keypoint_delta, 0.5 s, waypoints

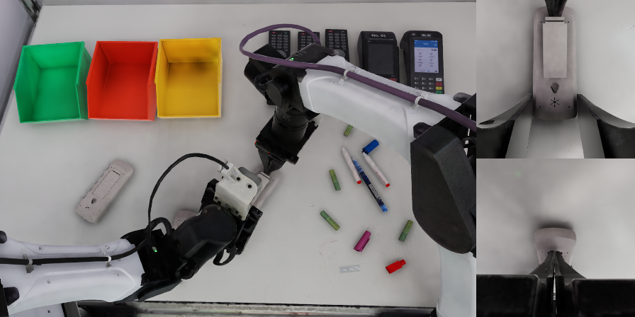R 38 660 286, -7 100 -3, 81 4 -58, 0. L -24 683 203, 49 56 67, 81 1 -59, 49. Camera 703, -3 91 42, 100 4 0

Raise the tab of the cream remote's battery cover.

R492479479469495547536503496 L500500500485500511515500489
